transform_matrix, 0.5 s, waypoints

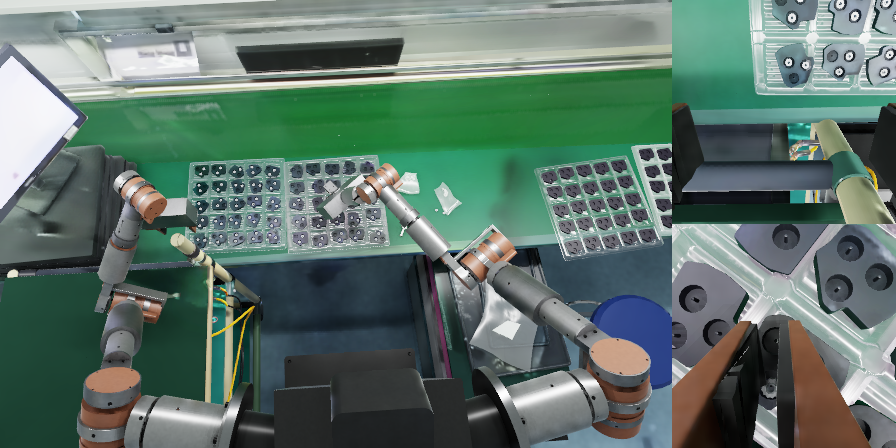R 573 32 30, 34 29 -89, 64 -77 0, 7. L 462 450 155, 0 -2 -100, 0 -100 2, 72. Camera 54 42 1263, 33 -1 -94, -6 -100 -1
right matrix: 0.685 0.643 0.343 0.573 0.575 -0.766 0.287 0.032 0.447 0.000 -0.895 0.030; gripper: 0.007
left matrix: 1.000 0.005 0.001 0.462 0.005 -1.000 -0.024 0.450 0.001 0.024 -1.000 0.155; gripper: 0.072

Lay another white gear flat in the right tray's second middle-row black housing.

right matrix: 0.684 0.644 0.343 0.573 0.575 -0.765 0.289 0.032 0.448 0.000 -0.894 0.030; gripper: 0.026
left matrix: 1.000 0.007 0.002 0.461 0.007 -1.000 -0.023 0.452 0.001 0.023 -1.000 0.154
